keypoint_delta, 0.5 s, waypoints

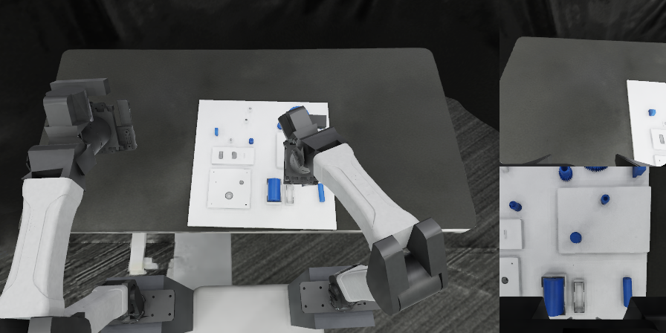R 119 813 303, 0 96 28, 100 1 -4, 27. L -290 684 364, -4 67 74, 100 -1 6, 73. Camera 909, 0 92 39, 100 -1 0

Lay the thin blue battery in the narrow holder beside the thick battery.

R578548487500493516491493522 L500500500
